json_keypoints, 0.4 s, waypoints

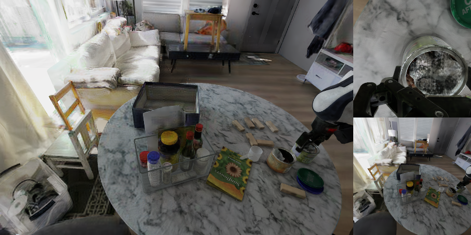R 396 -314 46, 0 0 -100, 34 94 0, 87. Camera 374 431 566, 59 -51 -62, -62 -78 5
{"arm": {"points": [395.9, -313.9, 165.7, 377.2, -364.1, 45.7, 413.9, -263.4, 45.8]}}

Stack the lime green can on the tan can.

{"arm": {"points": [396.4, -314.5, 164.7, 377.8, -362.6, 44.6, 413.3, -265.2, 44.8]}}
